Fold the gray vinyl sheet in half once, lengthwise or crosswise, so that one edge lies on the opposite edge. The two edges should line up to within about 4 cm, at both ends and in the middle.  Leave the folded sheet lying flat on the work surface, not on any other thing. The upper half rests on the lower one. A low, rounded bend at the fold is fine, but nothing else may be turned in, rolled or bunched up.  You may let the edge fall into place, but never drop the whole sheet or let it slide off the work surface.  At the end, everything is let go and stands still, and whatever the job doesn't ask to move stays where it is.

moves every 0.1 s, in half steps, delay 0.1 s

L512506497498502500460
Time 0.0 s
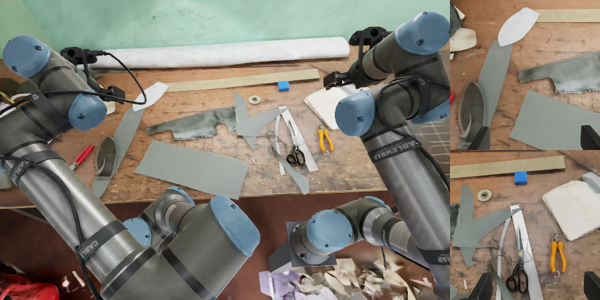C559 R588635386500587550600499502088 L405640379500588547600497506088

L522514496496502500460
L551530490492506501460
L569542486490508503460
L598560480486512503476
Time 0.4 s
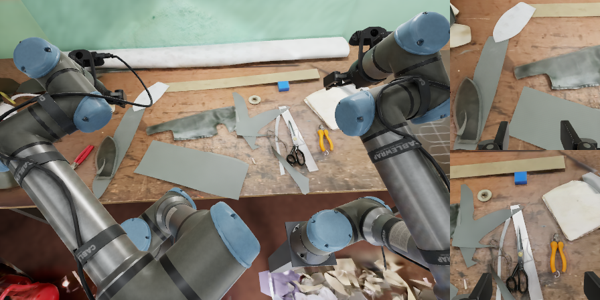C559 R588635386500587550600499502088 L412644378501590543600498503047

L612568478484512503483
L625576475482512502500
L625576475484512505500
L623582475484512505500
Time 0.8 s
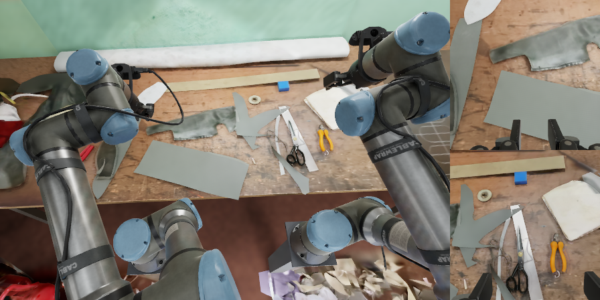C559 R588635386500587550600499502088 L434657373502594533600499496030

L623582477484514505500
L623584477482514502500
L623584477482514502500
L621586476484512503500
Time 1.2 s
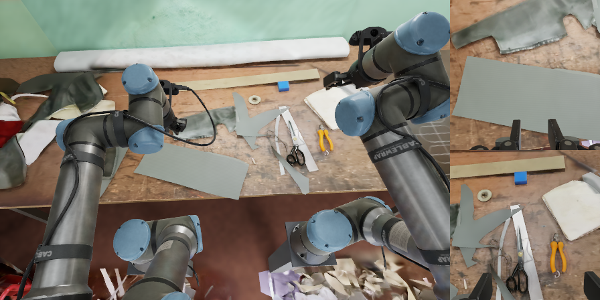C559 R588635386500587550600499502088 L459674368502598521599501486030

L619586476484512503500
L617588476484510503500
L617590476484512503500
L615594476486510503500
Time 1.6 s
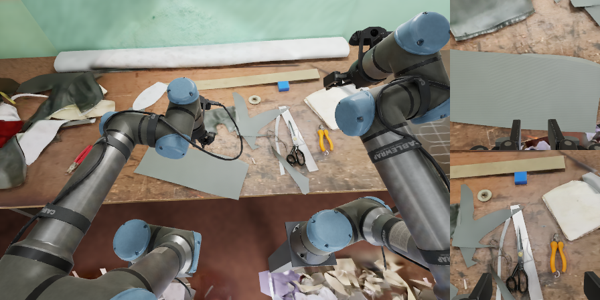C559 R588635386500587550600499502088 L477688365502599512598500480030

L612598478486510503500
L606602479488510503500
L604604479488510503500
L598606480492508501500
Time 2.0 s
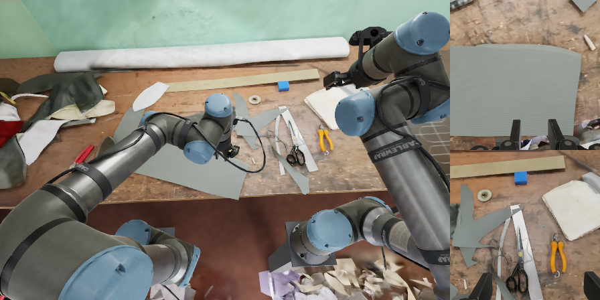C559 R588635386500587550600499502088 L497706361501600504596500473030

L592612480492506501500
L573608486494504501500
L559602489
L539584493
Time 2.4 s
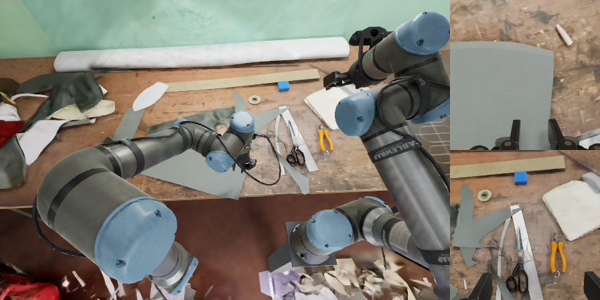C559 R588635386500587550600499502088 L511725358500600500596500471030

L527572494
L510550497
L504538498
L500518498
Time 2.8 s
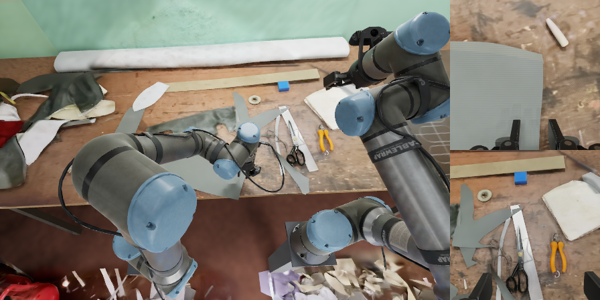C559 R588635386500587550600499502088 L515735358500600500596500471030

L500508498
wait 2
L502502500
L504504498
L504504498
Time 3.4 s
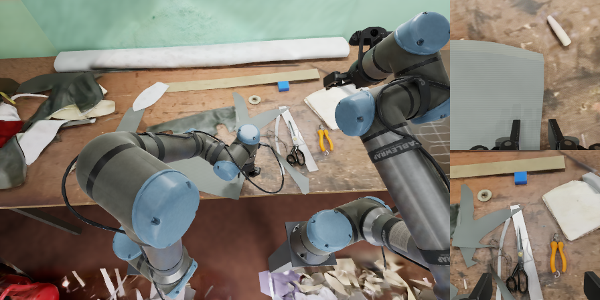C559 R588635386500587550600499502088 L515737357500600500596500471030

L504502500
L504502500
L504502500
L504504500
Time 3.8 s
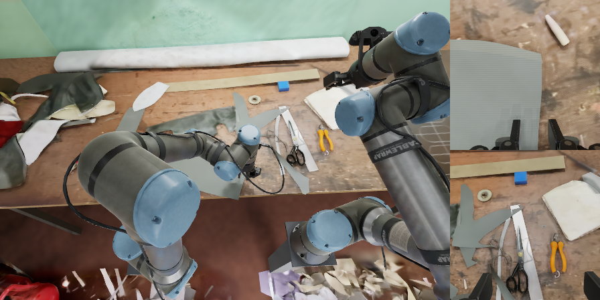C559 R588635386500587550600499502088 L515737357500600500596500471030

L504504500
L504504500
L502502500
L502504502
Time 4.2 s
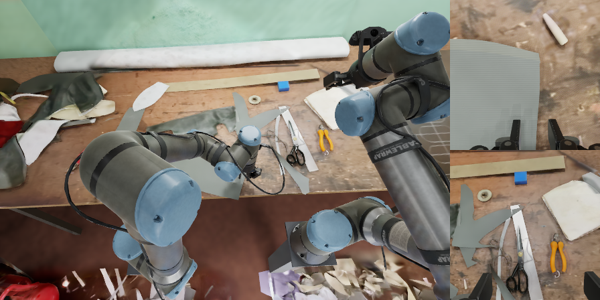C559 R588635386500587550600499502088 L516738357500600500596500471030

L502504500
L502506500
L500504500
L500506500
L500506500
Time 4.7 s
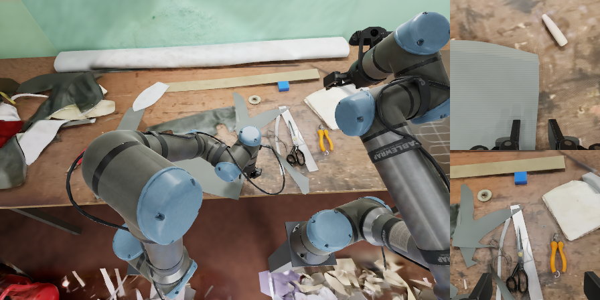C559 R588635386500587550600499502088 L516739357500600500596500471030

L500506500
L500504500
L498504498
hold
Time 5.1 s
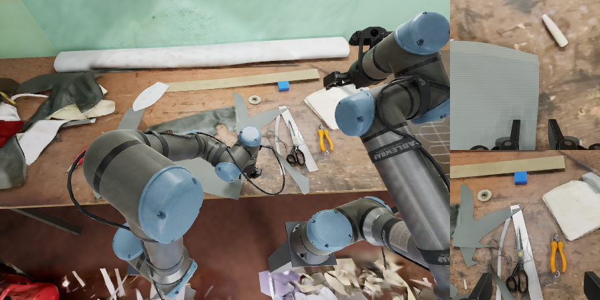C559 R588635386500587550600499502088 L516739357500600500596500471030

hold
hold
hold
L500498500500500500470
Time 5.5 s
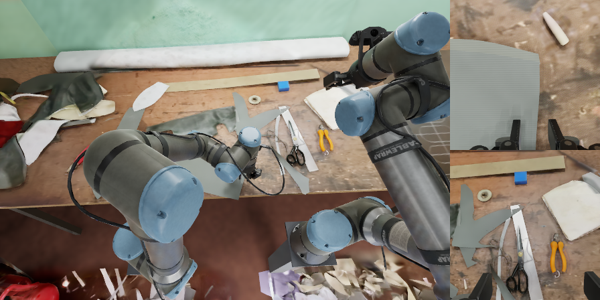C559 R588635386500587550600499502088 L516739357500600500596500471030

L500498500500500500470
L500498500500500500471
L500498502502500500488
L502498502502500500492
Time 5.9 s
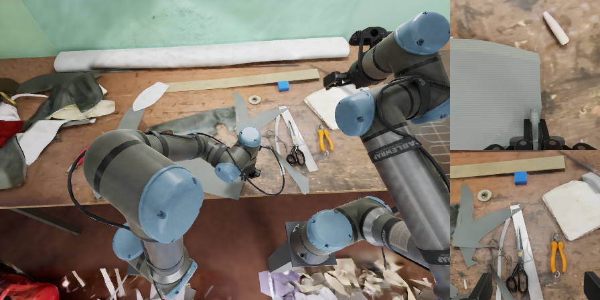C559 R588635386500587550600499502088 L516739357500600500596500471009

L500498502500500500492
L500500498500500500492
hold
hold
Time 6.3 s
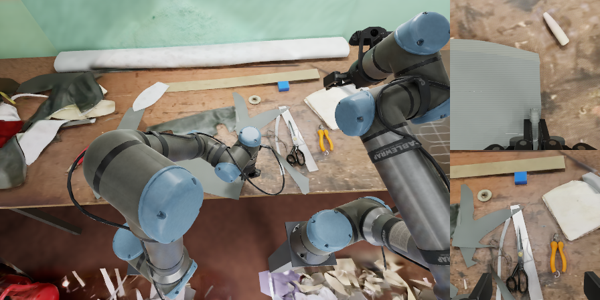C559 R588635386500587550600499502088 L516739357500600500596500471009

hold
hold
L498486500
L498472500498500498492
L492436503498500496492
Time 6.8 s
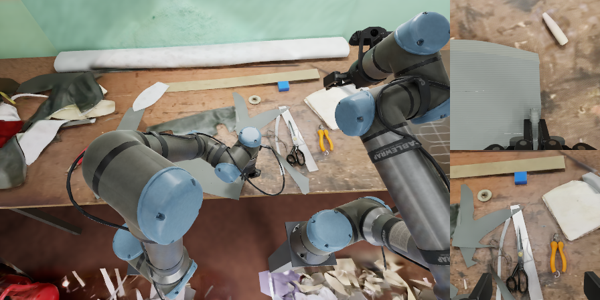C559 R588635386500587550600499502088 L515737357500600500596500471009

L485414507499500494492
L463384515499500492492
L446374519497500490492
L419374527497500490492
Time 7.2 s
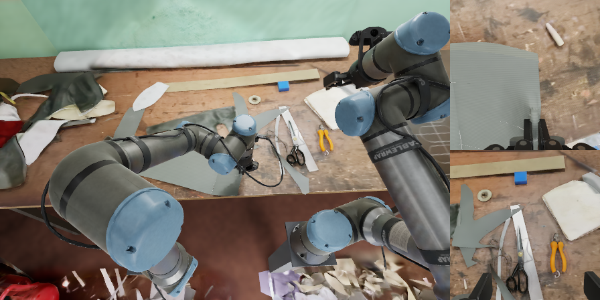C559 R588635386500587550600499502088 L510719359505600498596495471009

L409384530497500490492
L391402535499500492492
L382410538499500492492
L370430541499500492492
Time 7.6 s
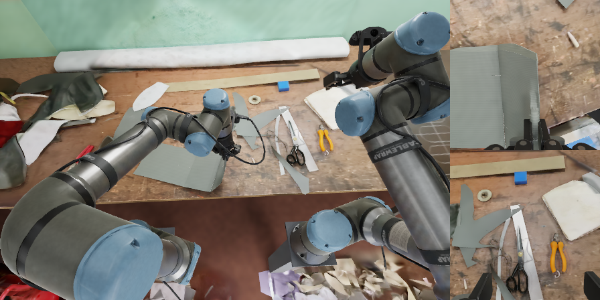C559 R588635386500587550600499502088 L491700364510599497595490471009

L366440544499500492492
L362460544499500492492
L357468546499500492492
L355486546497500492492
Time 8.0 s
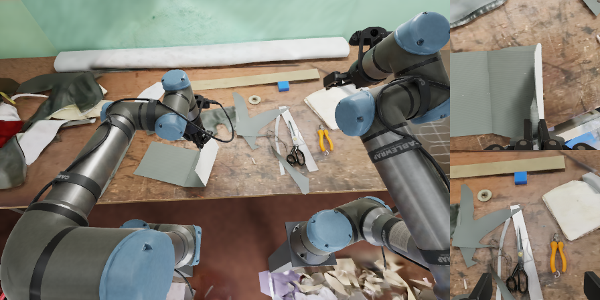C559 R588635386500587550600499502088 L466692372515599496595484471009

L353494547497500492492
L355514546497500492492
L357524546499500492492
L362542544499500492492
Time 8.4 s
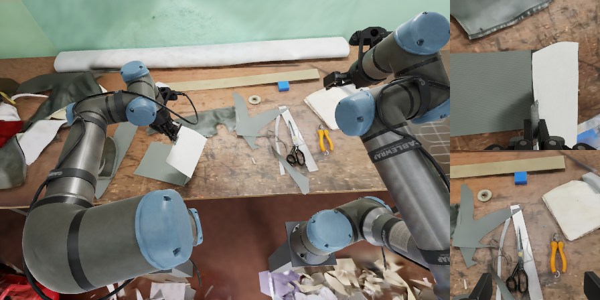C559 R588635386500587550600499502088 L440693380520598494594479472009

L364552544499500492492
L370570541497500492492
L376582539497500492492
L393600535499500492492
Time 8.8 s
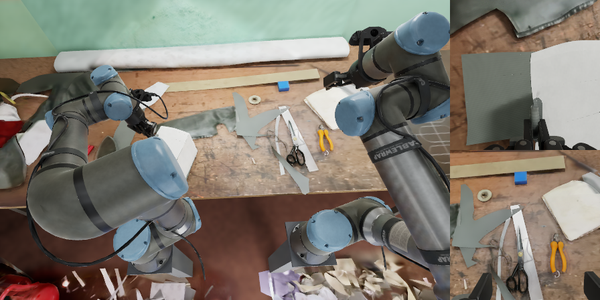C559 R588635386500587550600499502088 L416704387525597492592474472009

L403612532499500490492
L430614522499500490492
L446610515497502492492
L471592510499502494492
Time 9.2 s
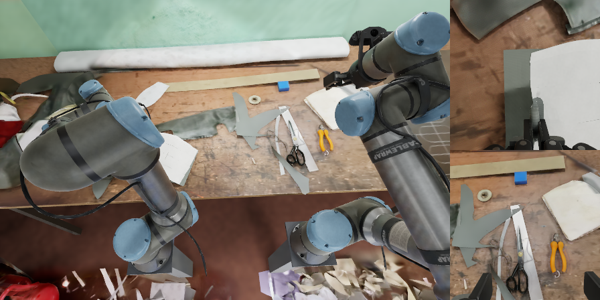C559 R588635386500587550600499502088 L402724392530595491591469472009

L481582506
L494556501498500496492
L498542502
L500518500
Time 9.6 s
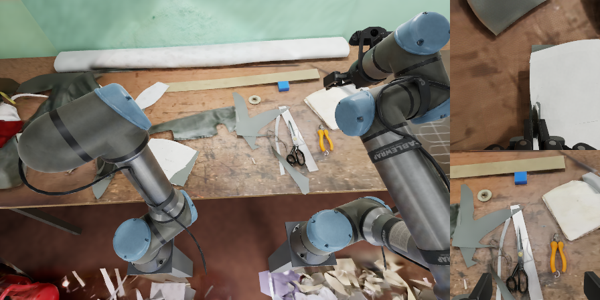C559 R588635386500587550600499502088 L399736393533594490590466472009

L500508502
hold
hold
L500496500500500500540
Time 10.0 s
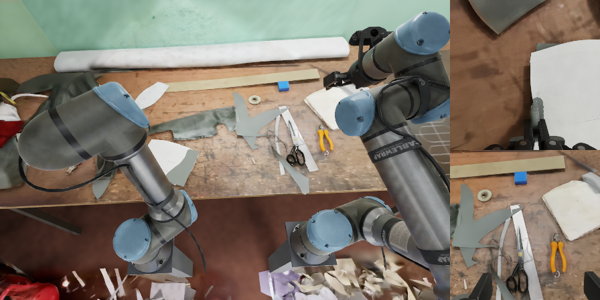C559 R588635386500587550600499502088 L399737393533594490590466472009

L500492500500500500540
L500478500502500502540
L498468502502500504540
L498454502501500506540
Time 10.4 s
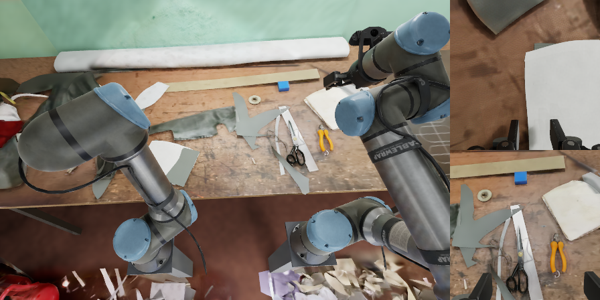C559 R588635386500587550600499502088 L399733393532594491590467472048

L500448500501500506540
L500432502503500508528
L498422502503500508515
L498412502503500510500
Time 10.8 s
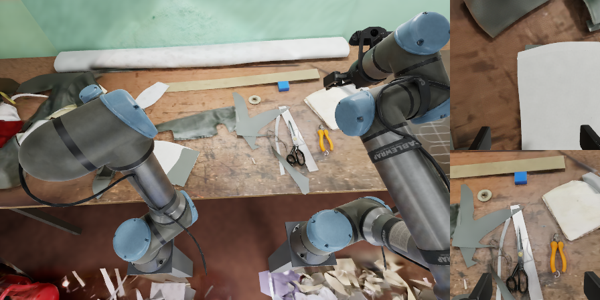C559 R588635386500587550600499502088 L399723393528596492591471472088

L498410500503500510500
L498420502503500510500
L498432502503500508500
L498456502501500506500
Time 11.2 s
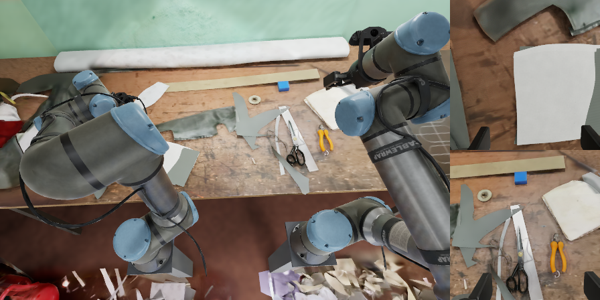C559 R588635386500587550600499502088 L399708393522597493593477471088

L500468500
L500486502
L500492500
hold
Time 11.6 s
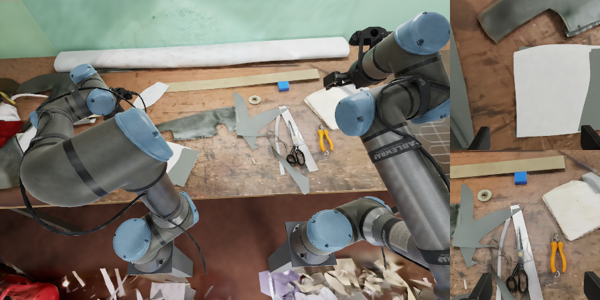C559 R588635386500587550600499502088 L399704393521598494593478471088

hold
hold
hold
hold
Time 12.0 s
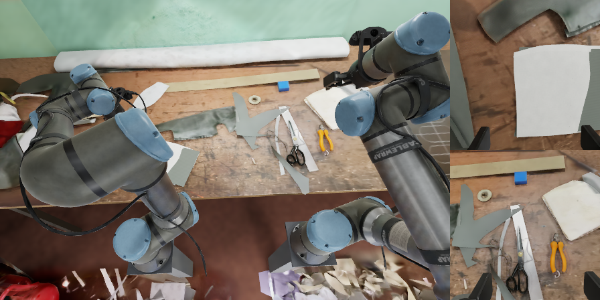C559 R588635386500587550600499502088 L399704393521598494593478471088

hold
hold
hold
hold
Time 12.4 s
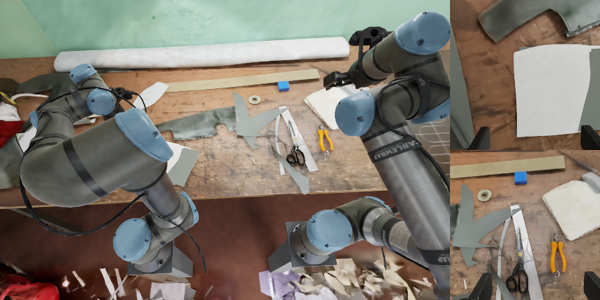C559 R588635386500587550600499502088 L399704393520598494593479471088

hold
hold
hold
hold
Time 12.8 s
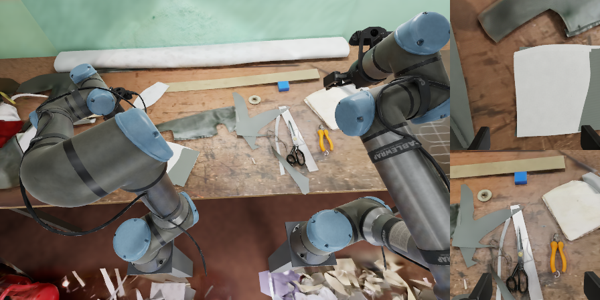C559 R588635386500587550600499502088 L399704393520598494593479471088

done
